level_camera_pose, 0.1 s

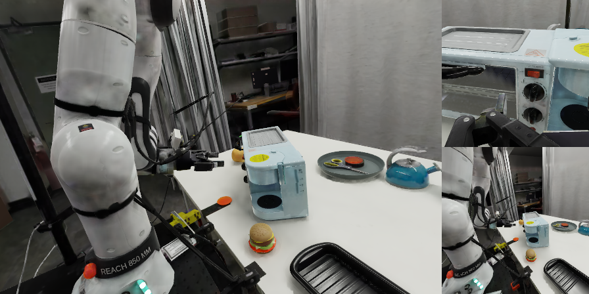R -52 294 734, 95 22 21, 21 1 -98, 88. Camera 492, -6 32 95, 98 18 0
R487574434595522521521501402088

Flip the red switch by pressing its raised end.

R488574435595521521522500402088
